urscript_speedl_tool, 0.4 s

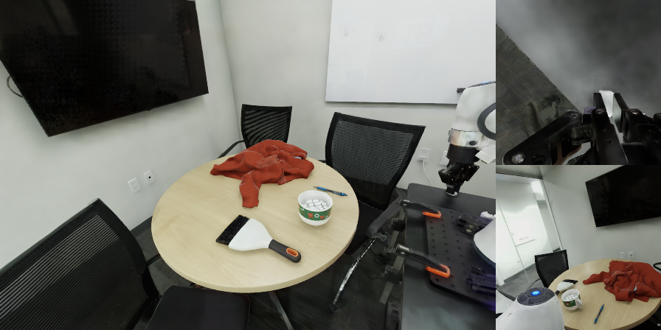R 663 482 568, 2 99 -10, -98 0 -21, 14. Camera 570, -5 47 88, 99 11 0

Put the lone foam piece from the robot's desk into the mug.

speedl(in_tool([-0.005, 0.005, -0.066, -0.01, -0.01, 0.00]), a=5)
rq_move(255)
